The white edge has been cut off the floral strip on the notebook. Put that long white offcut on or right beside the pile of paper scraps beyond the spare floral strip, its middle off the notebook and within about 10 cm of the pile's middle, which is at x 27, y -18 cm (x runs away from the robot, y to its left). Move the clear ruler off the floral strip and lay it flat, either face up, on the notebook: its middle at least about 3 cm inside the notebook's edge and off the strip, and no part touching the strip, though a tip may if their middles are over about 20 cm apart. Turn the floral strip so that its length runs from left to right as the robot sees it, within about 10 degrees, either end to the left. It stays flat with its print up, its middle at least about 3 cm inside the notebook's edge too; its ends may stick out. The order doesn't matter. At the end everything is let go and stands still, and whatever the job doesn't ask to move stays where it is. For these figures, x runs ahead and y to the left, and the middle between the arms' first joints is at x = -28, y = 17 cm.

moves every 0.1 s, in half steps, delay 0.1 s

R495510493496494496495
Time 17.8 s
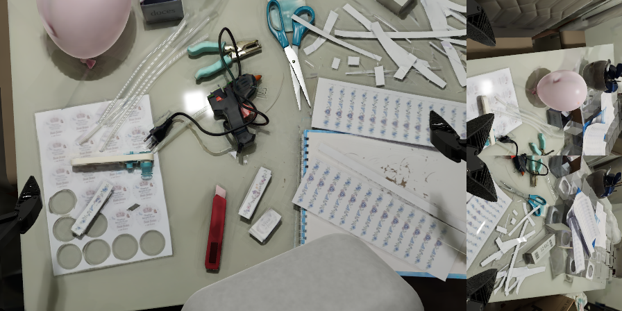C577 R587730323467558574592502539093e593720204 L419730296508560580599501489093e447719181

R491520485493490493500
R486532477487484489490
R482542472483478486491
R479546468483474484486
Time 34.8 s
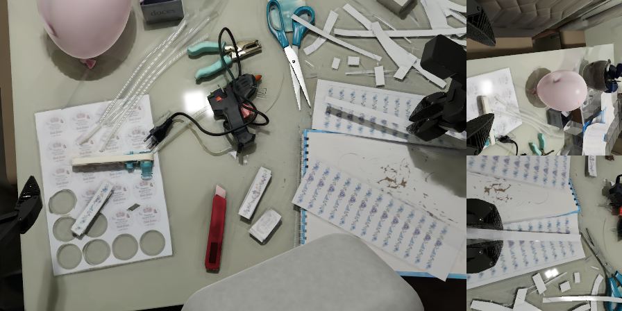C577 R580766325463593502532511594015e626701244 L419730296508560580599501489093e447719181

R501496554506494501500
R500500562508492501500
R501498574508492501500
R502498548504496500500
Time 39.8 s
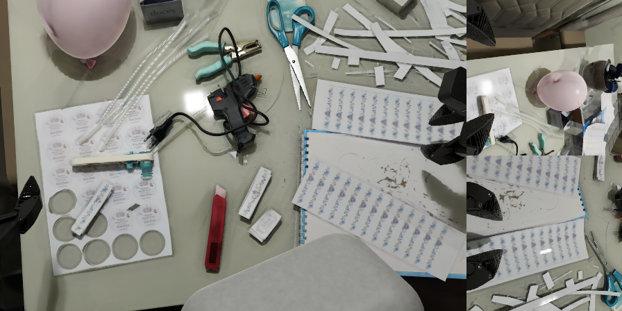C577 R586762311466593514536499593042e631699225 L419730296508560580599501489093e447719181

R506504450
R508502453498506498507
R510500439500508498507
R507504422500508500505
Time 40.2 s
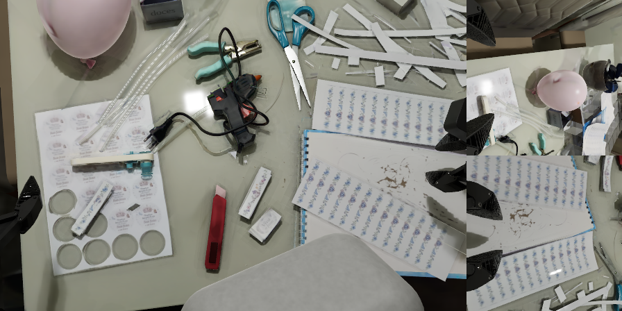C577 R587762300467593515540500592047e631698213 L419730296508560580599501489093e447719181

R506504452498506498500
R506502456498506498500
R506500454
R505502448498506500500
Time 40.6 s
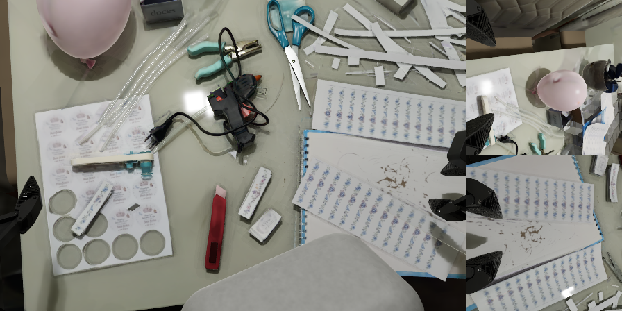C577 R588762290468593516544500590048e630696202 L419730296508560580599501489093e447719181

R508502459498506500500
R505502472
R506500478500504498505
R504500480500504498505
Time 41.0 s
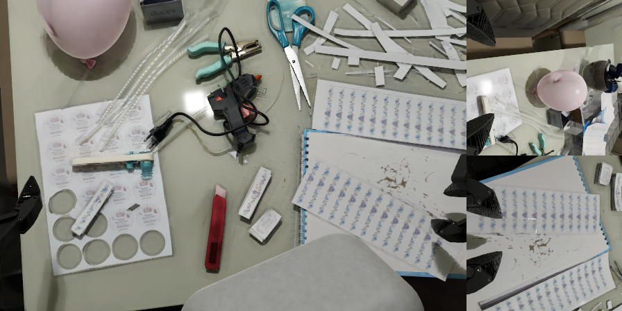C577 R589762284469594516546500589049e628694194 L419730296508560580599501489093e447719181

R502500480
R503500484
R503500486
R503500486
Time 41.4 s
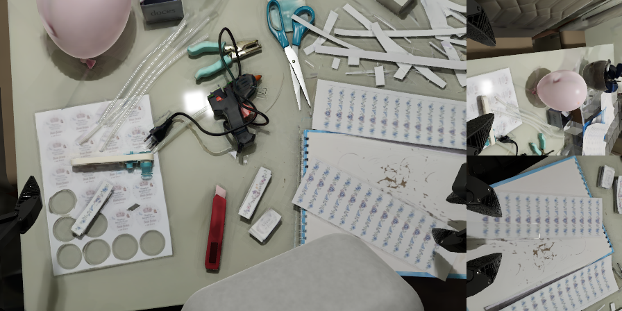C577 R589762280469594516547500588053e627693191 L419730296508560580599501489093e447719181

R503500488500502500500
R503500488
R503500492
R502500496
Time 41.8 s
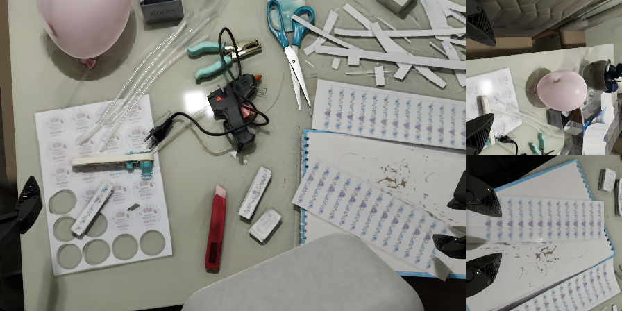C577 R590762278469594516547500588053e626692188 L419730296508560580599501489093e447719181

hold
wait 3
R500524500500502500494
R500542500500502500494
R498540496498502500492
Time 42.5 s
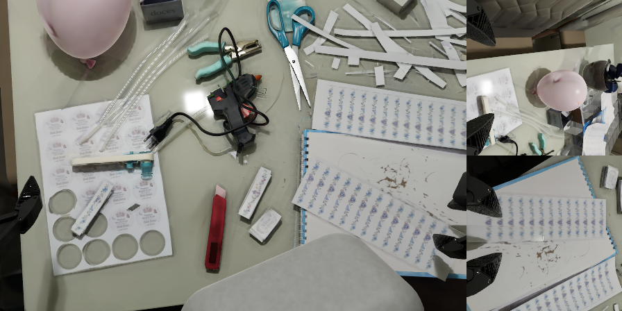C577 R590766278470594517548499588049e625693188 L419730296508560580599501489093e447719181

R498532498500500500490
R496528500500500500492
R498528496498502502495
R498520498
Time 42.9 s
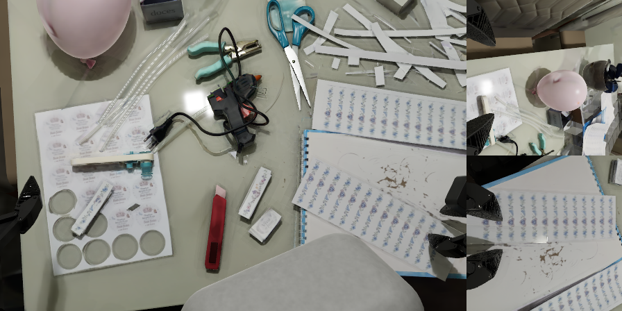C577 R590772278470594518549499587040e624694187 L419730296508560580599501489093e447719181

R500516498
R498514500
R498514500
R498514498
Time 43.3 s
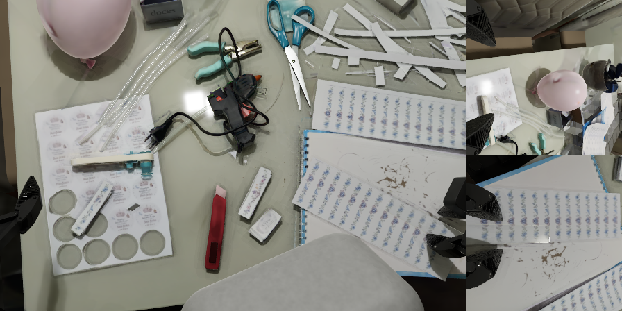C577 R590774278470594518549499587040e623695187 L419730296508560580599501489093e447719181

R498514498
R498514498
R498510498
R498504498498500500494
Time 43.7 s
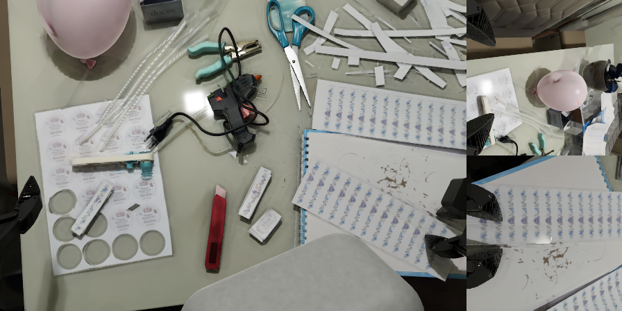C577 R590776278470594518549499587040e623695187 L419730296508560580599501489093e447719181

R498502500498500500494
R498502500500498500488
R498502500500500500488
R500504498500500500488
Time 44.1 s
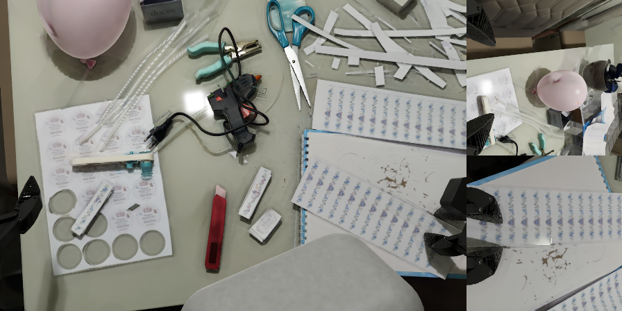C577 R590776279470594517548499588031e623695188 L419730296508560580599501489093e447719181

R500504498500500500488
R500502498498500500494
R500502498498500500494
R500502498500500500494
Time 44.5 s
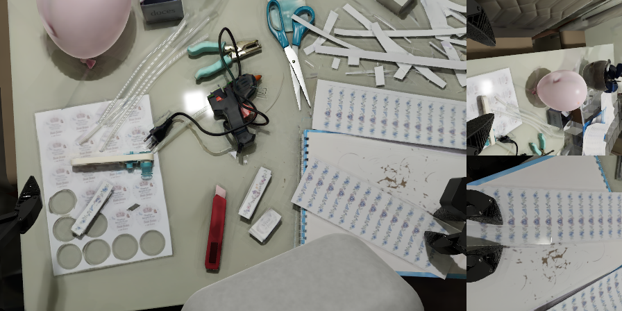C577 R590776279470594517548500587030e623695188 L419730296508560580599501489093e447719181

R500502498500500500504
hold
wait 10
R500488498
R500476496
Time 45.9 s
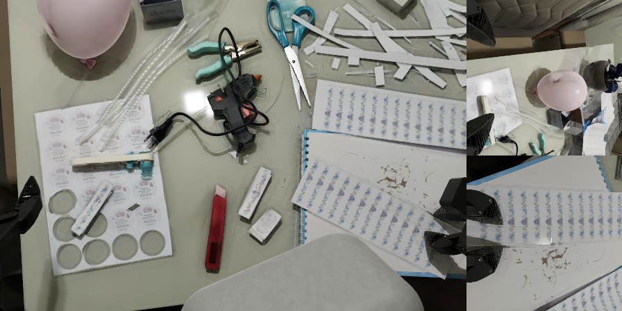C577 R590776278470594517549500587030e624695189 L419730296508560580599501489093e447719181

R490462517500496500500
R480454538502494500500
R465466559504490500500
R456484564502488500500
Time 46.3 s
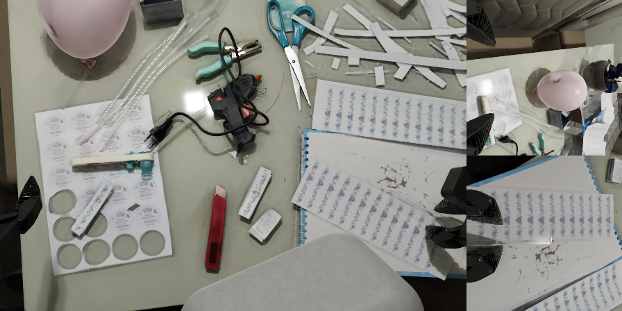C577 R587770283469594515546500589030e626697196 L419730296508560580599501489093e447719181

R458494562502488500500
R460494565502488500500
R460494565502488500500
R462492563502488500500
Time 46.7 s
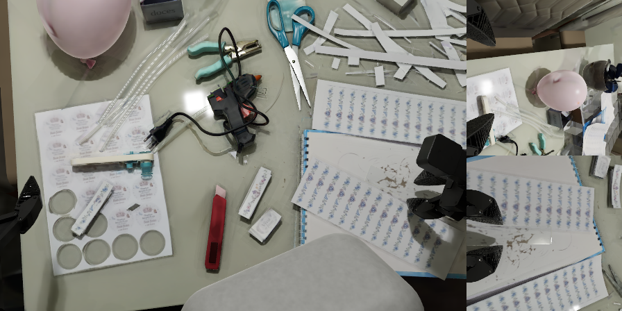C577 R579769295468594513539500592030e628701211 L419730296508560580599501489093e447719181

R476494538502492500500
R481502530
R479510528500494500500
R481508532500494500500
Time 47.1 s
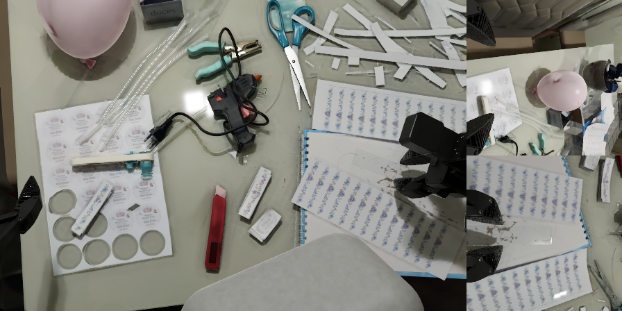C577 R574771302468594512535500594030e627703220 L419730296508560580599501489093e447719181

R484506527
R488502517502496500500
R493506507
R498510504
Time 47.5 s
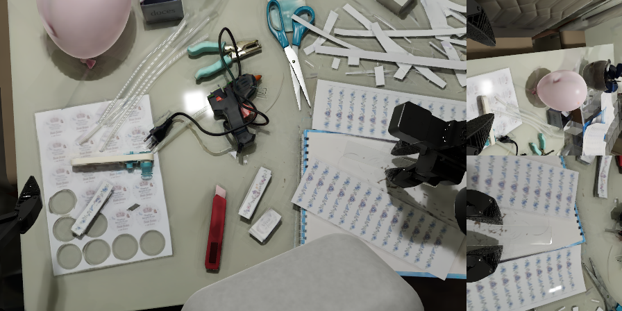C577 R572772306468594512533499595030e626704224 L419730296508560580599501489093e447719181

R498510502
R498508502
R498508502
R498508500
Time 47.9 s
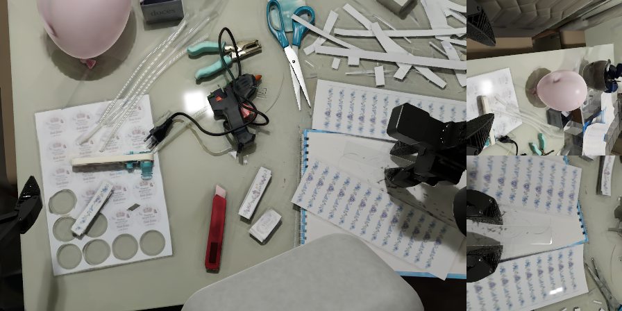C577 R572775306468594512533499595030e625705224 L419730296508560580599501489093e447719181

R498508500
R496506500
R496502500500500502514
R498498502500500502514
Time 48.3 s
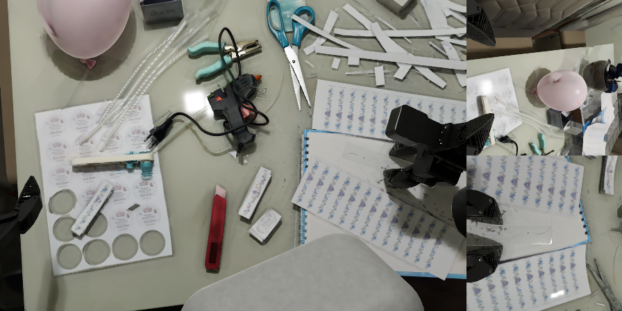C577 R572776306468594512533499595032e625705224 L419730296508560580599501489093e447719181

R498498500500500500511
R498496502500500500505
R498496502
R500496502
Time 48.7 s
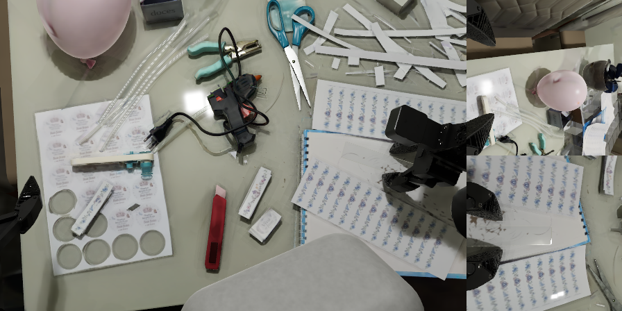C577 R572776306468594512533500594043e625705224 L419730296508560580599501489093e447719181

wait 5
R500476500
R498452498
R490454477502504500507
R484468450502510500507
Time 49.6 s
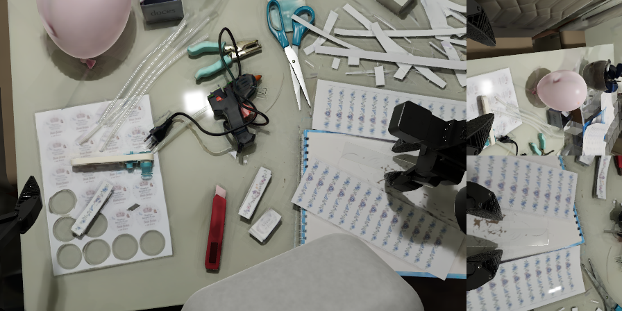C577 R572769304468594513534499594044e626704223 L419730296508560580599501489093e447719181

R483484444500508500506
R483492448500508500510
R482498450500508500509
R480504450498506502507
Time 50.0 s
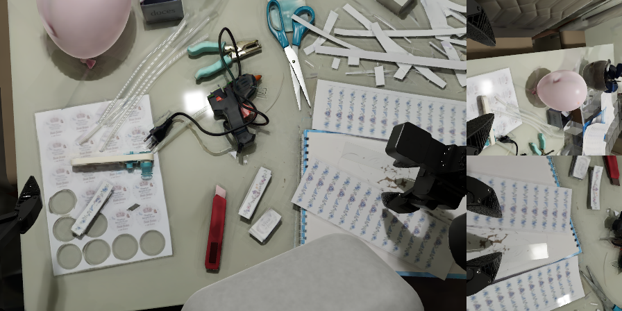C577 R569767294469594515540499591055e626704217 L419730296508560580599501489093e447719181

R486504459498506502500
R490502473
R492502477500502500505
R494502481500504500505
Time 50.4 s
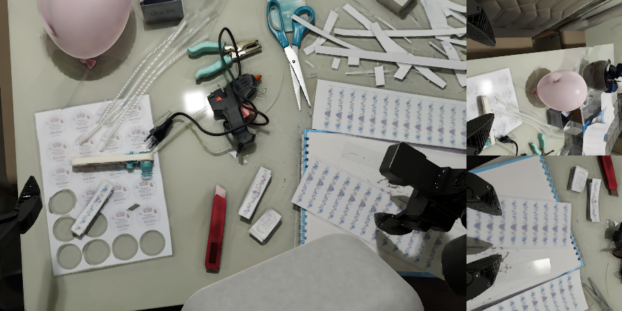C577 R567767288469594516543499590058e625704212 L419730296508560580599501489093e447719181

R492502479e486508479
R493502483e484510478
R491504483500502500500
R493502485
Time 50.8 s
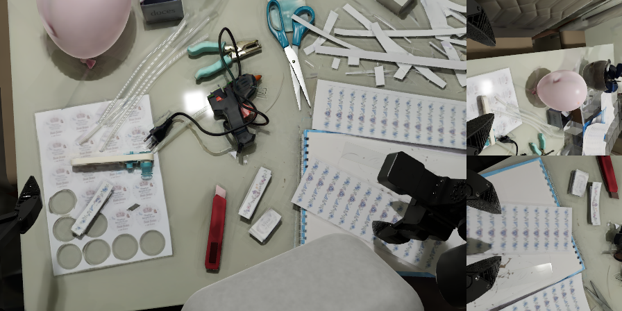C577 R566767285469594516545499589062e624705208 L419730296508560580599501489093e447719181

R495502486
R495502488498502500500
R497502490e485508485
R496500496e485508487
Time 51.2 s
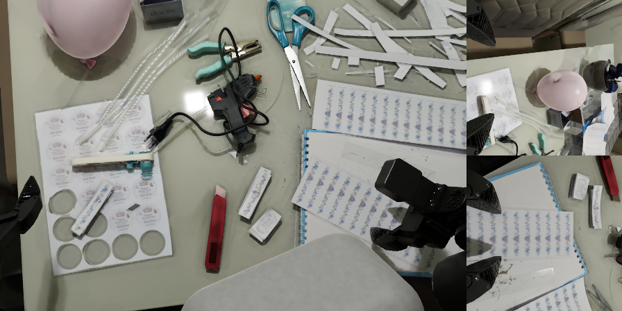C577 R565766283470594516545499589062e623705207 L419730296508560580599501489093e447719181

R498504496
hold
hold
R500522500
R498542502
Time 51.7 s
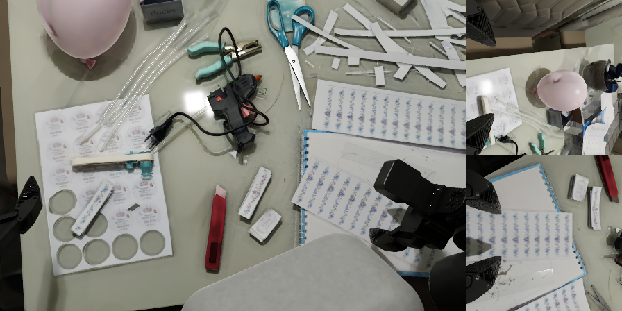C577 R565768283469594516545499589062e621706205 L419730296508560580599501489093e447719181

R500546498
R502540498
R502532498
R502528498
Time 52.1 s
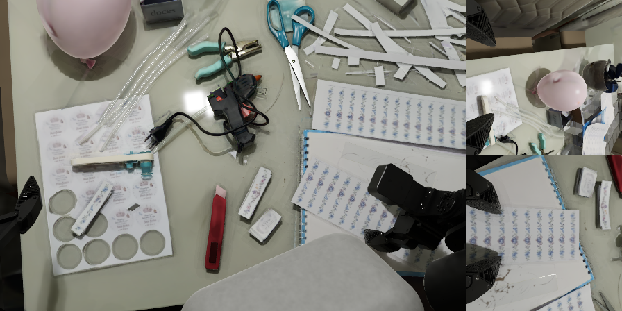C577 R564776283469594516545500589062e618707202 L419730296508560580599501489093e447719181

R503516494500492500500
R503508490500482500500
R506508480498474500500
R508508477498468498500
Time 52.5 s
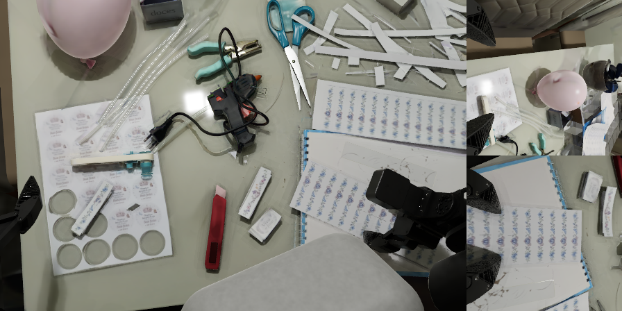C577 R564777282467593514534498594063e621705202 L419730296508560580599501489093e447719181

R512508475496466498500
R512510473496466498500
R512508475498466498500
R512508475498466498500
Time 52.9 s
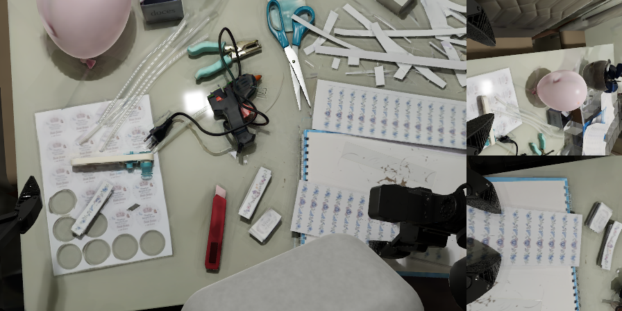C577 R564777278464593505508498600063e627700204 L419730296508560580599501489093e447719181

R512510483496480498500
R511508485496484496500
R509508485498480498500
R508508483498478498500
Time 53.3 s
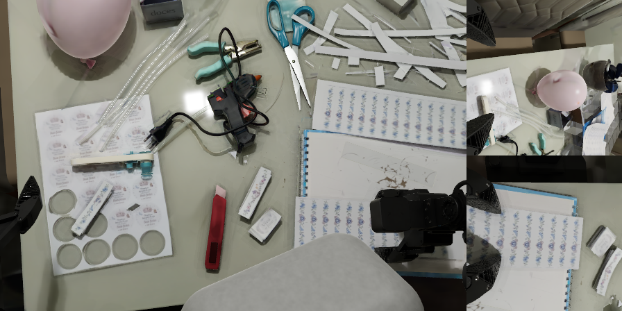C577 R565777276465594499492498600063e632696207 L419730296508560580599501489093e447719181

R509508487496488498500
R509508485496488498500
R507508485498480498500
R507508485498482498500
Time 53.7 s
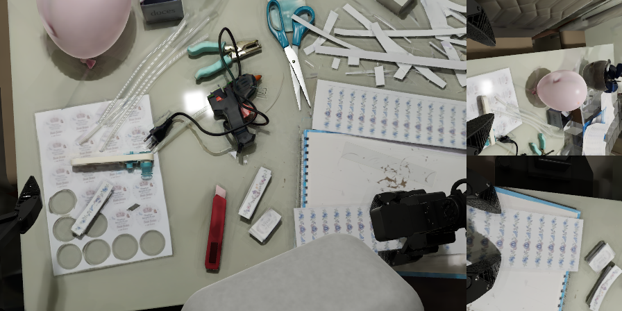C577 R565777274465594495479498598063e634694210 L419730296508560580599501489093e447719181

R507508489496492498500
R507508491
R507508493
R507508493
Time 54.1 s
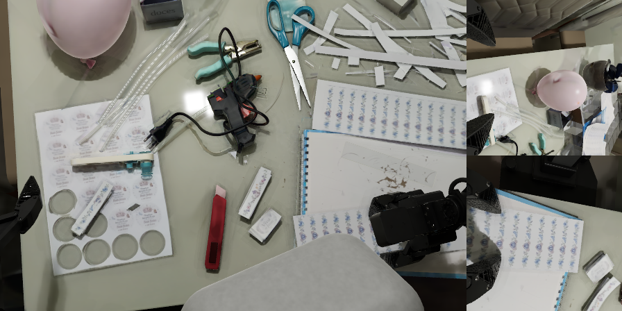C577 R565777274466594493476498597063e635693211 L419730296508560580599501489093e447719181

R505508492
R505506492
R505506492
R505506492
R505506492
R505506492
R505506492
R505506492
R505506492
R505488492
R507468493
R502438498500500500509
R500418502502500500509
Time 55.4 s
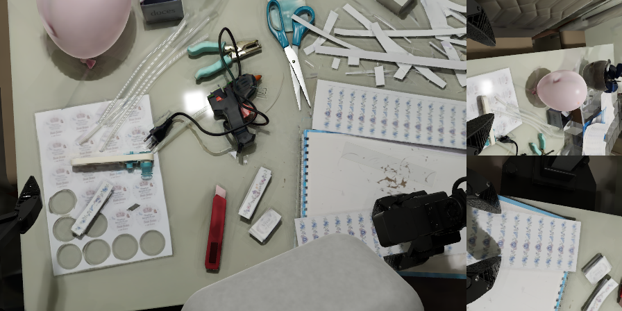C577 R566771272467594491476501597064e637691211 L419730296508560580599501489093e447719181

R498406502502500500520
R500402502502500500516
R500416504502500500519
R500432504502500500512
